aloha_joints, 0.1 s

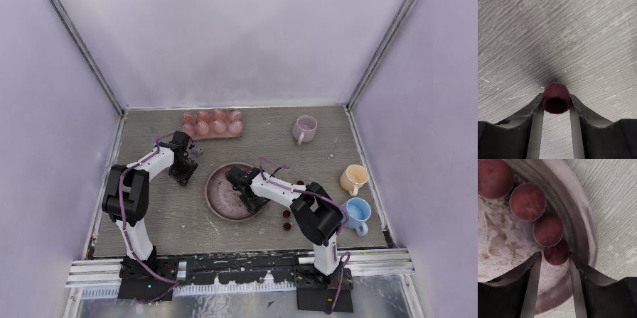R joints 47 113 77 -56 16 100, 248 -49 28, 17 -20 -97, -79 -61 -1, 34. L joints -12 110 72 -42 3 19, 343 240 30, 15 -8 -98, -50 -87 0, 29. Camera -105 -13 1002, 50 2 -86, 5 -100 0
[-0.204, 1.918, 1.258, -0.738, 0.058, 0.324, 0.33, 0.828, 1.980, 1.342, -0.969, 0.273, 1.747, 0.38]

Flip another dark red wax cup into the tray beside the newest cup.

[-0.204, 1.918, 1.258, -0.738, 0.058, 0.324, 0.26, 0.831, 1.981, 1.363, -0.991, 0.273, 1.750, 0.49]
